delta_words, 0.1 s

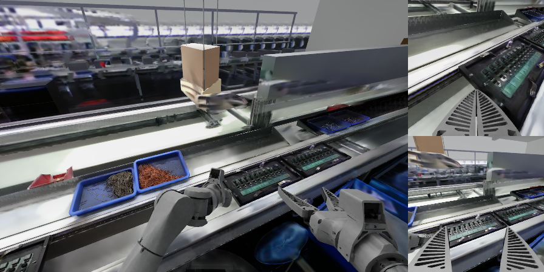R 291 409 327, 1 36 93, 100 1 -1, 119. L 93 596 481, 35 67 66, 93 -15 -34, 0. Base. Camera 595, 0 54 84, 100 1 0

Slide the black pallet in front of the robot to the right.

R right 0 L right 6 up 3 away 6 cw 1 B500500500
